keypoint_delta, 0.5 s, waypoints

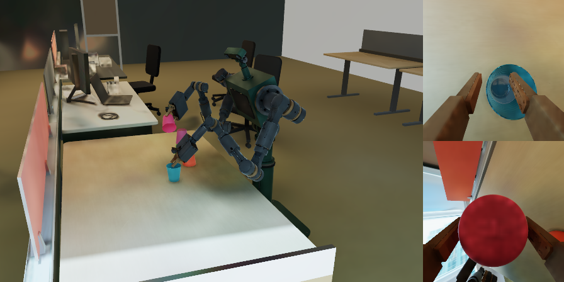R -235 618 2047, -48 51 -72, 15 85 51, 60. L -191 771 1792, -65 76 -6, -23 -12 97, 30. Base. Head 12 49. Camera 882, 0 34 94, 100 0 0

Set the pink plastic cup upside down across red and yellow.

R595552465503617576445505639 B499501500 E500500
